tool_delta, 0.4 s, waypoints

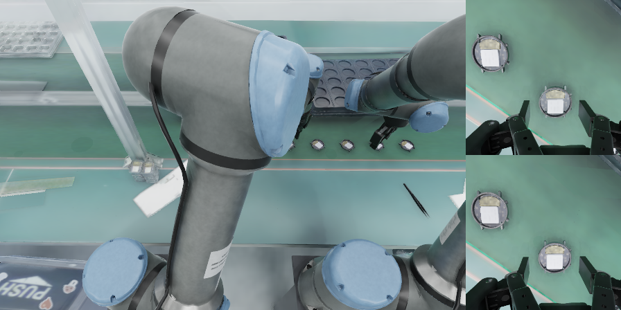R 478 766 564, 0 100 0, 78 0 63, 60. L 179 769 569, 0 100 0, 78 0 63, 60. Camera 795, -1 83 56, 100 1 0

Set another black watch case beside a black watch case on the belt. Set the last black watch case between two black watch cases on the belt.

R500501471500500500527 L500501470500500500528
